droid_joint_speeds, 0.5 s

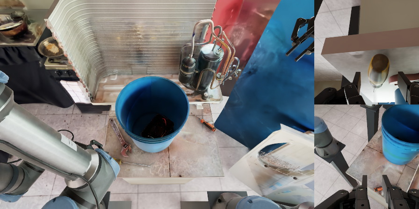R joints -104 -107 -59 -139 115 -146, 430 -406 536, -40 54 -74, 83 56 -4, 24. L joints -29 -114 -151 -48 75 -17, 229 270 35, -9 -70 -71, 99 -13 0, 55. Camera 46 20 875, 51 -2 -86, 0 -100 2

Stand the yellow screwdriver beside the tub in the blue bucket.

[0.00, 0.00, 0.00, 0.00, 0.00, 0.00, 0.73, -0.04, -0.13, -0.04, 0.18, -0.02, -0.03, 0.38]
